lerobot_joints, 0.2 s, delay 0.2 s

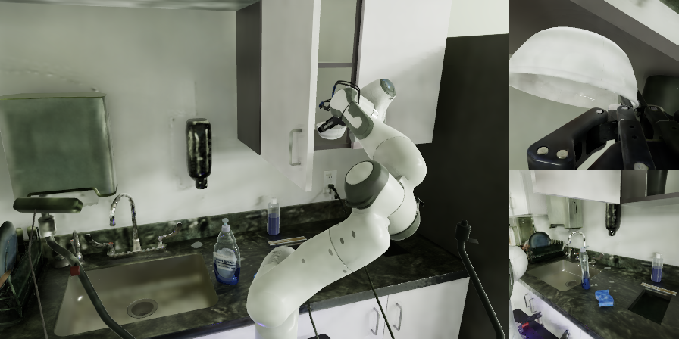R joints 51 -52 -70 -95 -16 127 -58, 496 -437 549, 84 13 -52, -31 91 -27, 8. Camera -717 366 818, 88 -38 -29, -39 -92 0
{"j1.pos": 51.0, "j2.pos": -52.5, "j3.pos": -69.6, "j4.pos": -95.2, "j5.pos": -16.1, "j6.pos": 126.6, "j7.pos": -58.2, "grip.pos": 9}

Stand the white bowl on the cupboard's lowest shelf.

{"j1.pos": 60.6, "j2.pos": -47.3, "j3.pos": -76.2, "j4.pos": -90.4, "j5.pos": -16.1, "j6.pos": 129.0, "j7.pos": -54.0, "grip.pos": 0}
